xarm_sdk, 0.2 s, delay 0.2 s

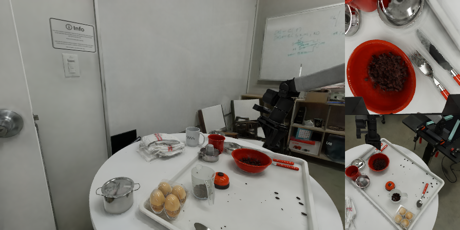R 447 -189 125, 31 16 -94, -43 -85 -29, 34. Camera 347 613 424, 61 -75 -25, -77 -64 1
arm.set_servo_cartesian([446.6, -188.9, 124.7, -162.7, -11.5, -30.3])
arm.set_gripper_position(389)

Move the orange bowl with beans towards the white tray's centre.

arm.set_servo_cartesian([466.2, -198.4, 76.8, -161.7, -18.7, -32.2])
arm.set_gripper_position(397)
